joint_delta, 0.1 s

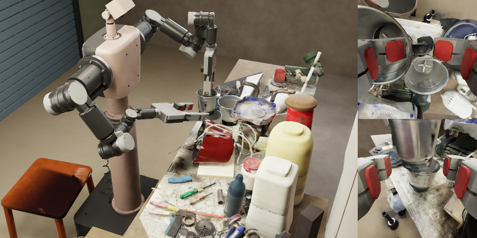R joints -59 94 -6 -85 146 -40 -108, 362 180 137, 52 79 -32, 83 -55 0, 106. L joints -152 -89 135 -99 -59 133 99, 379 294 175, 0 0 -100, -10 100 0, 19. Camera 883 -1532 1310, -29 77 -56, 94 35 0

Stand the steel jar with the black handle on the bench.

R513487500484510508499500 L498503501503499497524491
